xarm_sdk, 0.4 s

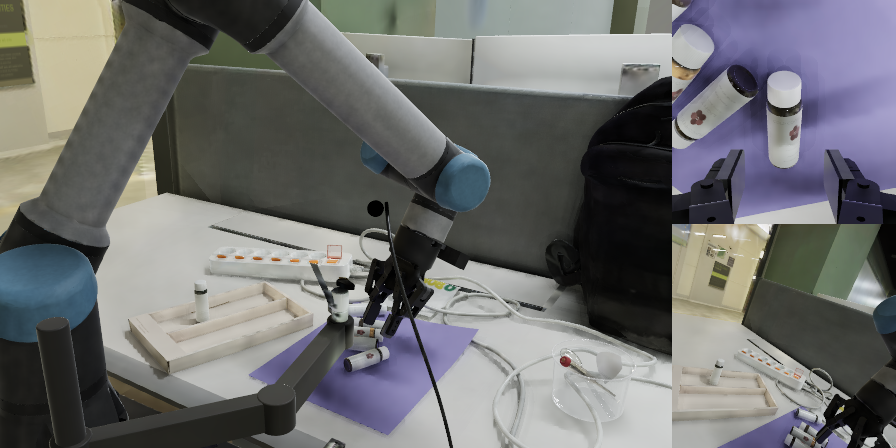R 469 -162 77, -45 22 -87, -42 -91 -1, 42. Camera -352 -606 566, 79 51 -33, 54 -84 0
arm.set_servo_cartesian([469.0, -162.0, 76.7, -179.4, 29.8, -24.5])
arm.set_gripper_position(418)

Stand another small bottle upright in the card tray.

arm.set_servo_cartesian([468.7, -161.9, 73.4, -179.6, 30.2, -24.7])
arm.set_gripper_position(416)
